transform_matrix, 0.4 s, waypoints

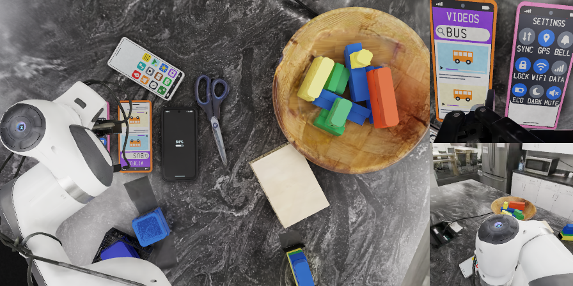R 452 467 44, 0 0 -100, -33 94 0, 88. Camera 499 204 972, -1 -1 -100, 25 -97 0
matrix: -0.944 -0.329 0.004 0.452 -0.329 0.944 -0.003 0.467 -0.003 -0.004 -1.000 0.044; gripper: 0.088

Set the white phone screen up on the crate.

matrix: -0.624 -0.781 -0.001 0.551 -0.781 0.624 -0.005 0.421 0.005 -0.003 -1.000 0.041
